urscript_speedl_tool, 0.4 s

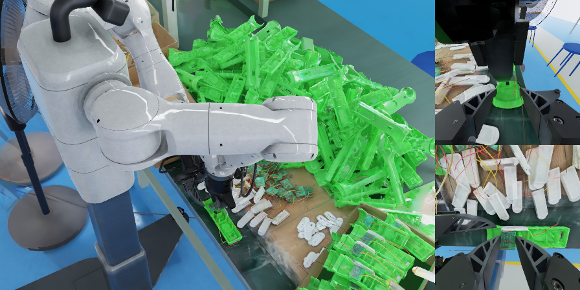R -6 1094 841, -5 100 8, 48 9 -87, 26. L -23 1114 871, 39 59 -71, -88 0 -48, 53. Camera 1141, 0 71 70, 100 0 0

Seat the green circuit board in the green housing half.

speedl(in_tool([0.000, 0.000, 0.003, 0.00, 0.00, 0.00]), a=5) # right
rq_move(255) # right
speedl(in_tool([-0.001, 0.000, -0.001, 0.00, 0.00, 0.00]), a=5) # left
rq_move(218) # left
